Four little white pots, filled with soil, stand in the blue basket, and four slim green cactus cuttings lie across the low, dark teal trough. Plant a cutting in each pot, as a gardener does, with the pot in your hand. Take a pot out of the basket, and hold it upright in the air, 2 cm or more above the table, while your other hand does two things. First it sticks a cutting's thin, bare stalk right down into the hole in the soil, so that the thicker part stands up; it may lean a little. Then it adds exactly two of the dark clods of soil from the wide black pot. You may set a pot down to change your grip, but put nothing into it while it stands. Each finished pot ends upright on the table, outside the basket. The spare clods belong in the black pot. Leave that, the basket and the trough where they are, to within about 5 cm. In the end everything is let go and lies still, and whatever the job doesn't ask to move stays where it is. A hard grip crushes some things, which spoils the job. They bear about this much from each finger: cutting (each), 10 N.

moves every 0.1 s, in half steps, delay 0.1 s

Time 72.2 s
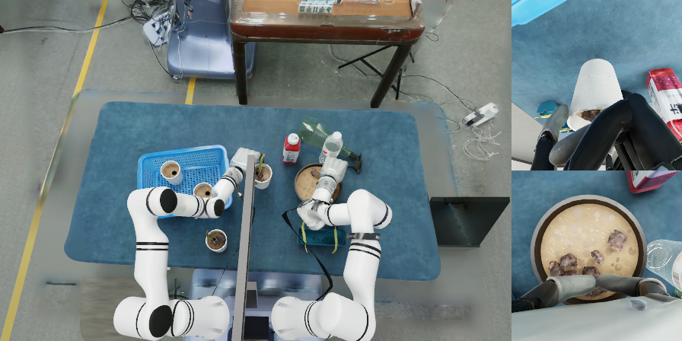C568 R558800361487599504531500595002e568705301 L495791362549586486528500596071e436694306

R531538491500444500518
R541544485498440496528
R537540487498442496521
R527528490500460497518
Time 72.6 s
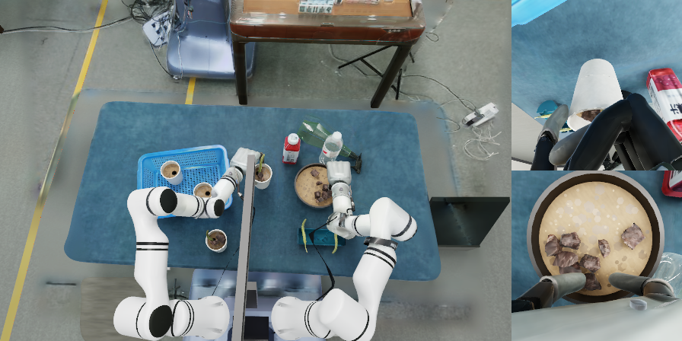C568 R563807360485599500495500600029e580707295 L495791362549586486528500596071e436694306

R523520492500474497510
R506508499501486498507
R506502502
hold
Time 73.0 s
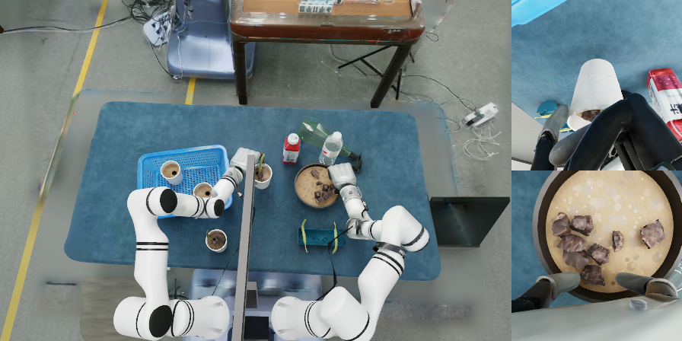C568 R567811358486599497479500598039e587709290 L495791362549586486528500596071e436694306

hold
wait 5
R500500503500508500507
R501500506500516500507
R498500506499518502508
